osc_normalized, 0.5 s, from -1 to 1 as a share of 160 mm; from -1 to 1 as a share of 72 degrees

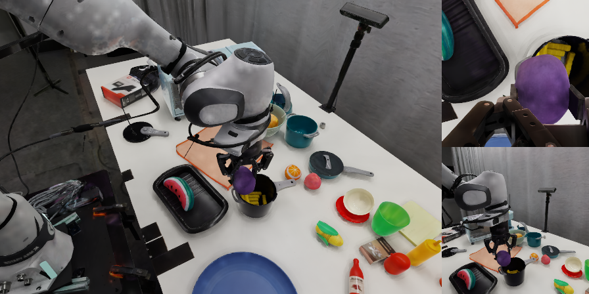R 540 -111 147, 1 1 -100, 95 -32 1, 56. Camera 285 -463 690, 33 63 -71, 88 -47 0

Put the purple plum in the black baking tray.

[-0.518, 0.172, -0.169, 0.001, 0.001, -0.579, 0.65]
